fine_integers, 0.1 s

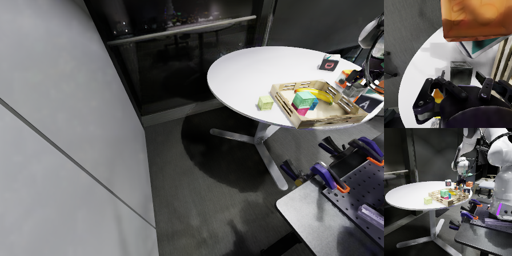R 423 -489 38, -1 0 -100, 38 93 0, 88. Camera 139 544 543, 65 -24 -72, -43 -90 -8
42339,-48874,3774,-5985,-30737,-17,8775

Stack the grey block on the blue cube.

42555,-49104,3372,-5929,-30751,-76,8799
